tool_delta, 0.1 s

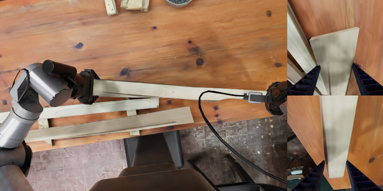R 515 710 -26, 22 98 -2, 5 0 100, 51. L -221 711 15, 15 99 -1, 6 0 100, 74. Camera 791, -3 100 -3, 100 3 0

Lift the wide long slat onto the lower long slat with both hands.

R530498491499500498458 L530486493500500498459
